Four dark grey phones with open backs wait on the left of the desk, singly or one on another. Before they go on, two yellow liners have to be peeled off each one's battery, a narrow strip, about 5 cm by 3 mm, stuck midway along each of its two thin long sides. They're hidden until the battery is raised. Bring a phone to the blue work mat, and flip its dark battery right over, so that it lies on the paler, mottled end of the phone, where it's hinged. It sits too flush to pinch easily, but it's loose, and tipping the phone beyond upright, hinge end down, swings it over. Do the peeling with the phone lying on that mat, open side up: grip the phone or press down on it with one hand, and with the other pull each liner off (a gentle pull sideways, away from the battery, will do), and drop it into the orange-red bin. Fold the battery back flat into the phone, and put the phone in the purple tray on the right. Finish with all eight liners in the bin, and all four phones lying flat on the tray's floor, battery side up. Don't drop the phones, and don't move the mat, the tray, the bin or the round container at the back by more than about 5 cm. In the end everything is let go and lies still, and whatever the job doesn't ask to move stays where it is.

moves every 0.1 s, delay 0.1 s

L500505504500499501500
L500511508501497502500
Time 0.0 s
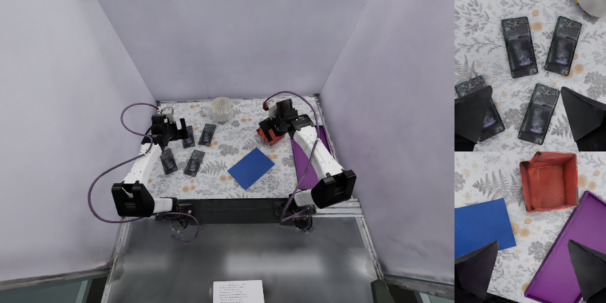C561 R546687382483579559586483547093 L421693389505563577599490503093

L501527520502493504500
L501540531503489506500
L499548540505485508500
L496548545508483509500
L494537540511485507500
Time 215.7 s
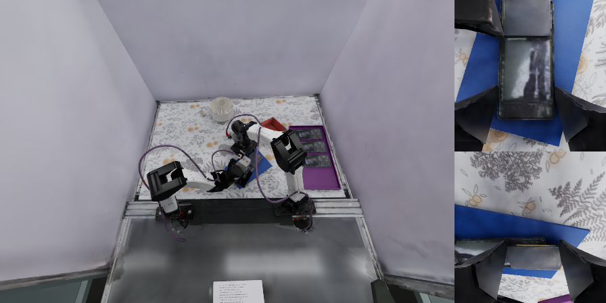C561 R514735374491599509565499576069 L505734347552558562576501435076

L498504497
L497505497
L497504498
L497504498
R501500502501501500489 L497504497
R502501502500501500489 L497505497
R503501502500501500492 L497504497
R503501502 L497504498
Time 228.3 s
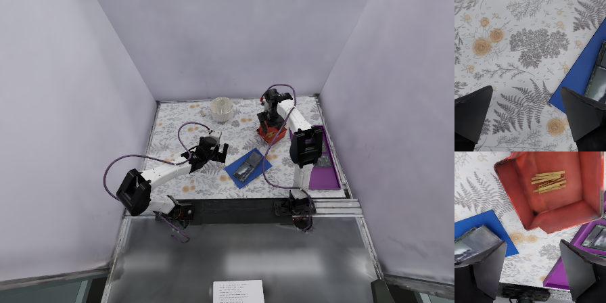C561 R545709396497597525597497524082 L468713371526565571594499467093

R467505468516547499500 L449485528497491502500
R462511461515545498500 L469486518499496501500
R459513456515544498500 L482491511499499501500
R457516452515543498500 L494496504
R458518449515542498500 L500497501
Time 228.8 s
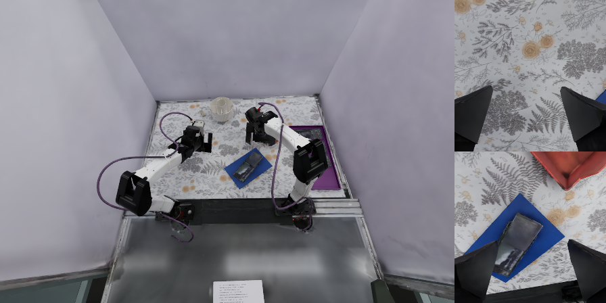C561 R528711377512592536598495480093 L450710380514568572598500481093

R464519450514541498500 L501497501
R470520452512539497500 L501497502
R483525465510534496500 L501497502
R493532476507528494500 L501496503
R504535490505520493500 L501497502
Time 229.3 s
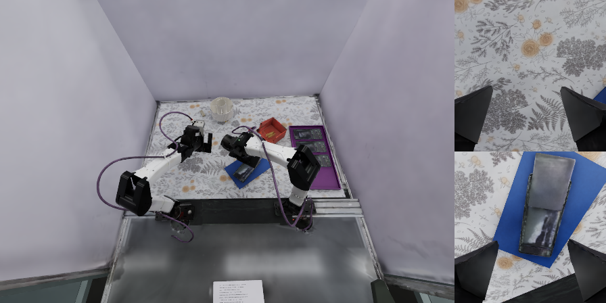C561 R509716356522589540585503447093 L450710380515569571598500479093

R511533498504514492500 L500498502
R512527502503508492500
R509521505503505494500
R507516505503503494500
R507512504502502494500
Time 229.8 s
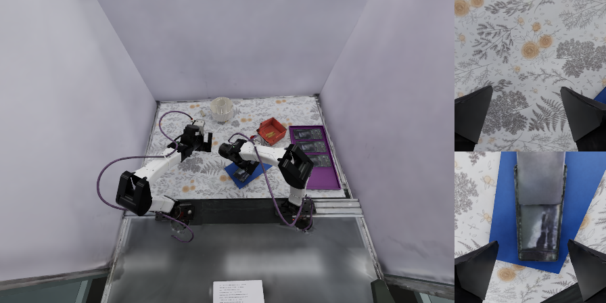C561 R509724354529588538577503436093 L450709381515569571598500479093

R508510504502502493500
R508510503502501493500
R509510503501501492500
R509510503501501492500
R508509502501501493500
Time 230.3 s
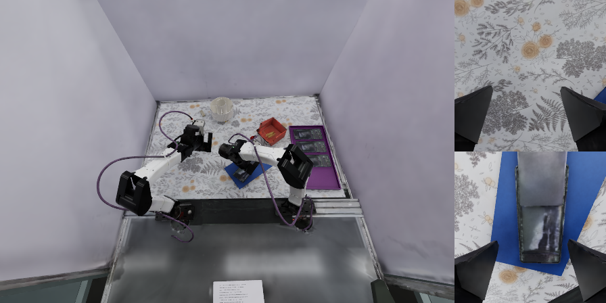C561 R509726354530587539576503435093 L450709381515569571598500479093

R506504501501500495500
R504499500
R503498499
R502499498
R502499498
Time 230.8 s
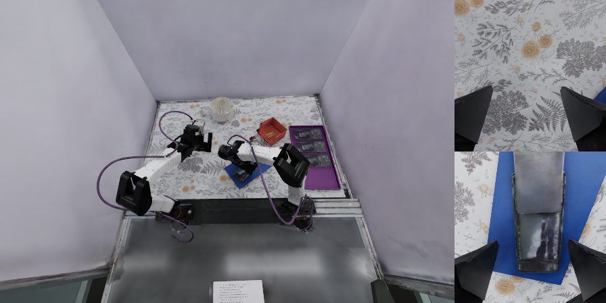C561 R511727355535585540576500435093 L450709381515569571598500479093

hold
hold
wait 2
R500502499
R500504498
R501509497
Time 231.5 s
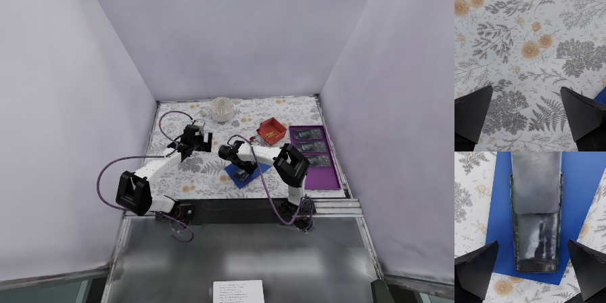C561 R511727355536585539576499435093 L450709381515569571598500479093

R499513497
R498515498501501502500
R495515500501501503500
R494512502501501504500
R494511503501501504500
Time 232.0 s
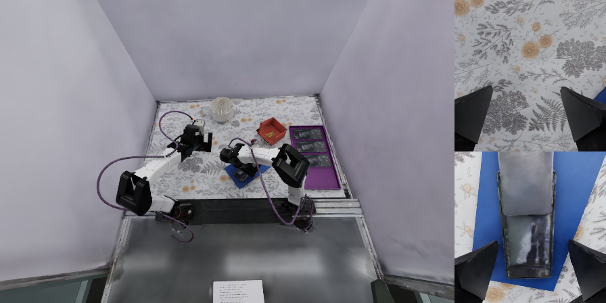C561 R513731353537585539576497435093 L450709381515569571598500479093

R494510503501501503500
R494510502
R494509503
R495510502
R496510502
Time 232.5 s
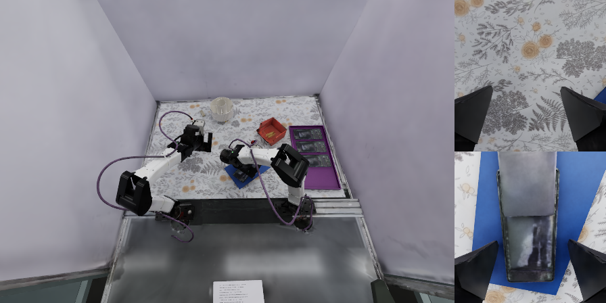C561 R513733353536585539576498435093 L450709381515569571598500479093

R496510502
R496508503
R496507503
R496506503
R496505502
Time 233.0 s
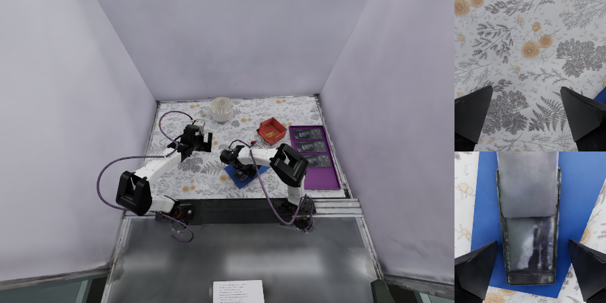C561 R513735353536585539576498434093 L450709381515569571598500479093

R497505502
R497505502
R497505502
R498503501
R498502500
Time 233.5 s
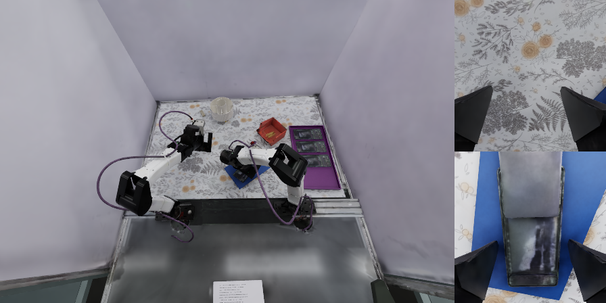C561 R512736353535585540576499434093 L450709381515569571598500479093

hold
hold
hold
hold
R500500499499500500465
R500500499499500500465
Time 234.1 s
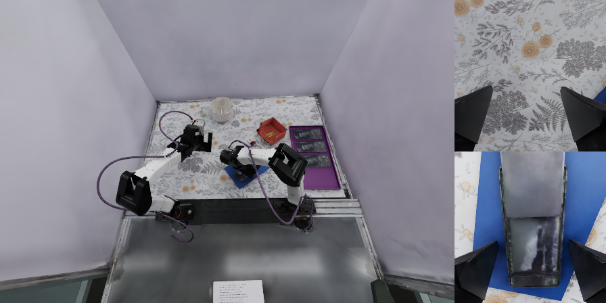C561 R512736354535585540575500434088 L450709381515569571598500479093

R500500499500500500476
R500500500500500500483
R500499500500500500483
R500500500500500500483
R500500500
hold
R500497500
R500495500
R500488500
R500481500
R501470501
R501459502502500501490
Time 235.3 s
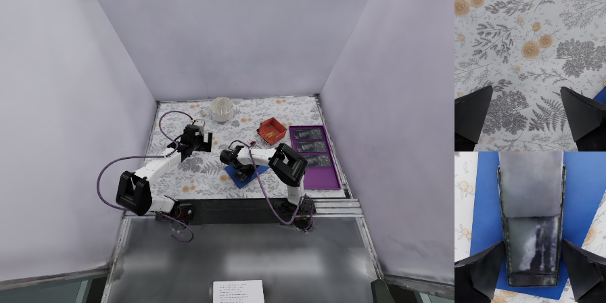C561 R512736353535585538575498434076 L450709381515569571598500479093

R504441508507499502490
R508428511512499503490
R515413516517498503490
R522405521522498502490
R529402524526497500490
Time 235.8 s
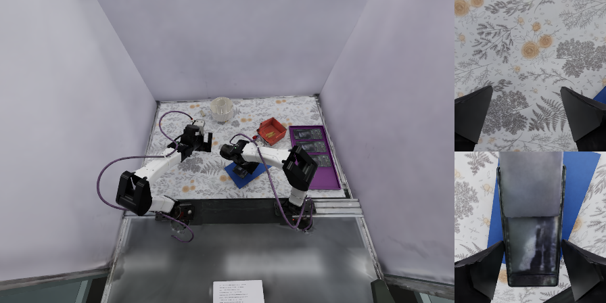C561 R512718354530585544575507435076 L450709381515569571598500479093

R534401527529497499490
R538401528531497498490
R540401529534498499490
R541400529536498499490
R541400529539498500490
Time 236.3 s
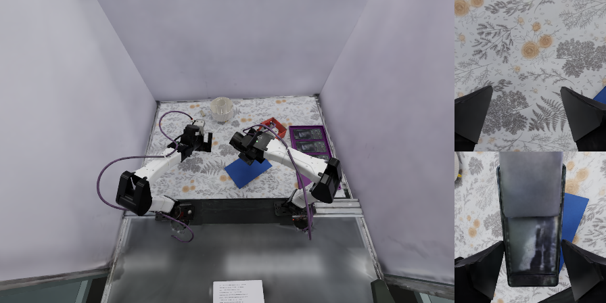C561 R521688360524570567576529442076 L450709381515569571598500479093

R539400529541498501490
R538401529543499503490
R538409527543500502490
R536415525542501502490
R533418523542500503490
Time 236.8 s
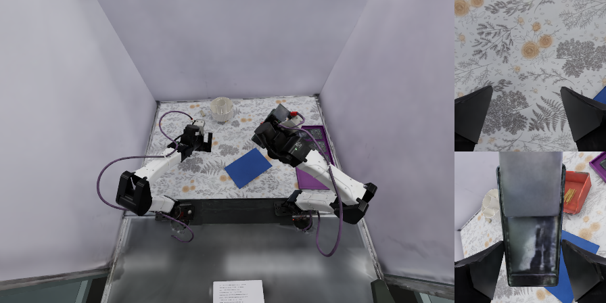C561 R535660366517538591577553464076 L450709381515569571598500479093

R531417520543500505490
R530418516545498507490
R528418512547496509490
R528420507550494509490
R527420501552492509490
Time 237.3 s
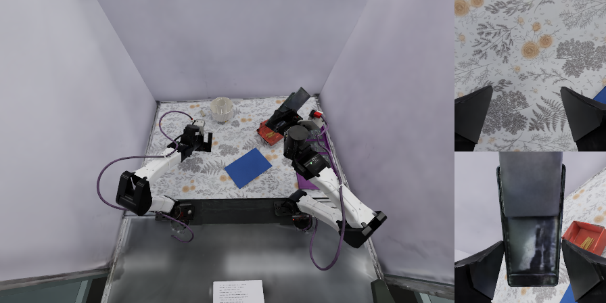C561 R550645373518500598574566486076 L450709381515569571598500479093

R524425496553490508490
R520429490553489507490
R513432483549489505490
R507434478546488504490
R500439476538489503490
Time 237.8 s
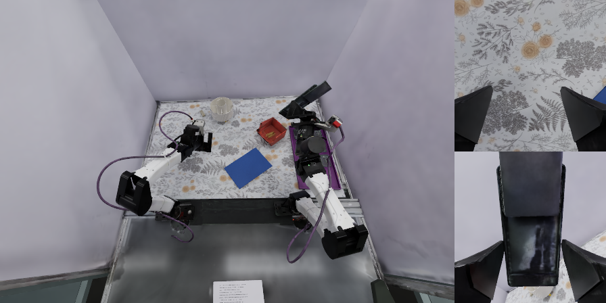C561 R563637378519463591569571514076 L450709381515569571598500479093

R497447476531491502490
R497454476521494501490
R500460477515497501490
R507467478505502503490
R512471480498505504490
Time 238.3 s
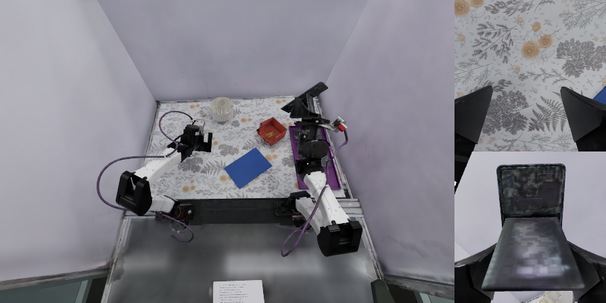C561 R564632377515451586565570529076 L450709381515569571598500479093

R519473480490508506490
R523473478487511508490
R525484479482512509490
R526495481477513509490
R527512484472514509490
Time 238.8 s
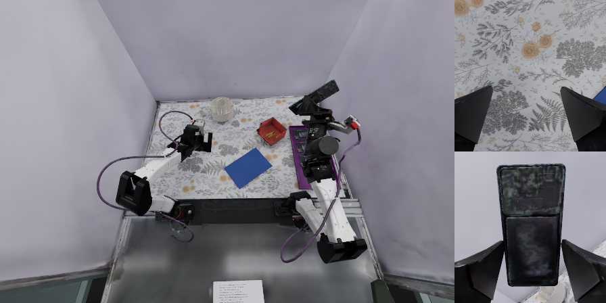C561 R570627371528468590562578508076 L450709381515569571598500479093

R528520483470514509490
R529528481468515510490
R531534479467517511490
R533542475466518512490
R533548471465519512490
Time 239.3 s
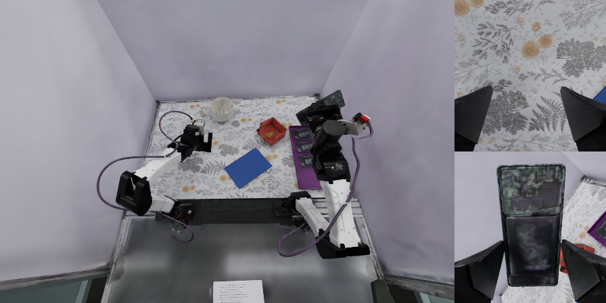C561 R579638366544511589552578464076 L450709381515569571598500479093

R533555467465519512490
R531558465466518512490
R528562465468517512490
R525562466470515511490
R522564469473514510490
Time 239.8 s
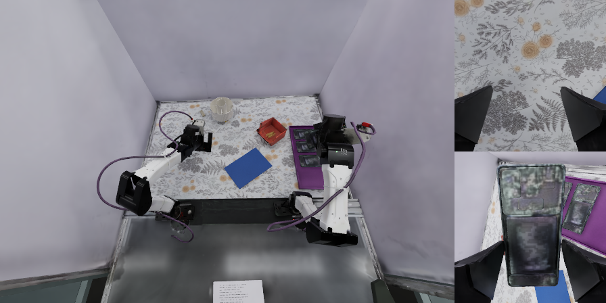C561 R592664354558558557527552419076 L450709381515569571598500479093

R521569471474513509490
R520571474476512508490
R520570477478511507490
R519568481482509505490
R520566486485507503490
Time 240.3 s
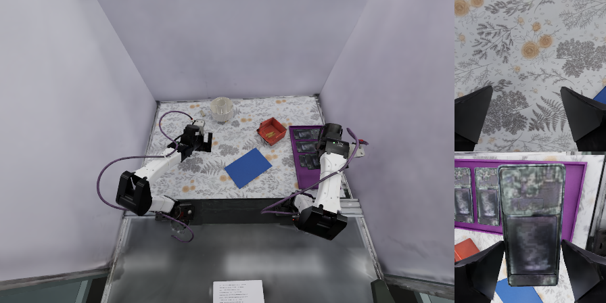C561 R599695340555582516505516401076 L450709381515569571598500479093

R520557495490505501490
R520549502494503499490
R520537510500501496490
R519530514503500495490
R518518516506499494490
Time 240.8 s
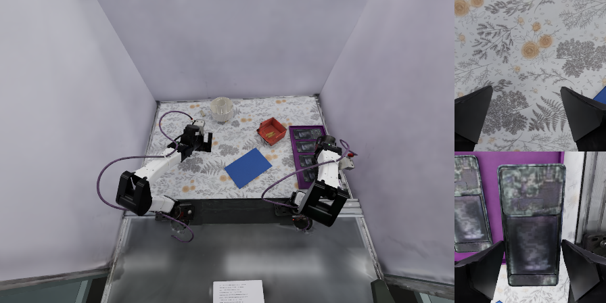C561 R602722334547588493496494400076 L450709381515569571598500479093

R517511517506499494490
R515504514505499494490
R513499511504499495490
R511496508504499495490
R510495506503499495490
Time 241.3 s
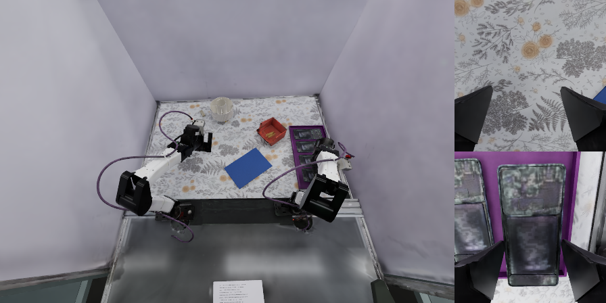C561 R604727337549587496496497400076 L450709381515569571598500479093

R509495504502499496490
R509495504502499496490
R508495504502499496490
R506495503501499497490
R505496502501500497490
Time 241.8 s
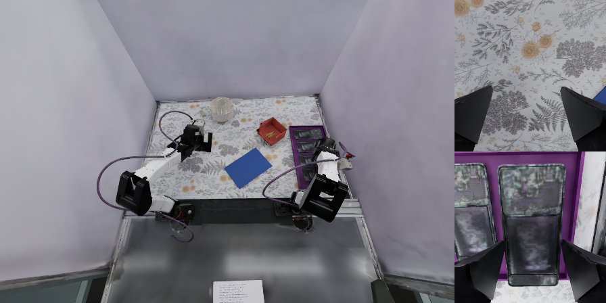C561 R605726338550587498497499400076 L450709381515569571598500479093

R503496500
R503497500
R501498500
hold
hold
